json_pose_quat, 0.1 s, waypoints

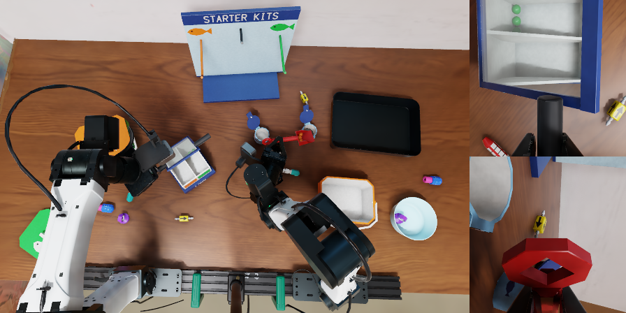R 396 -113 72, 92 -29 -27, 28 -1 96, 13. L 278 212 174, 16 -31 -94, -79 -61 6, 13. Camera 145 6 874, 25 1 -97, 3 -100 0
{"right": {"position": [0.396, -0.113, 0.072], "rotation": [0.501, 0.626, 0.492, 0.339], "gripper": 0.013}, "left": {"position": [0.278, 0.212, 0.174], "rotation": [0.105, 0.887, -0.427, 0.143], "gripper": 0.013}}

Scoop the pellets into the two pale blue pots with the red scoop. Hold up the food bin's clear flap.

{"right": {"position": [0.402, -0.108, 0.085], "rotation": [0.477, 0.642, 0.484, 0.355], "gripper": 0.000}, "left": {"position": [0.279, 0.213, 0.175], "rotation": [0.102, 0.886, -0.428, 0.144], "gripper": 0.008}}
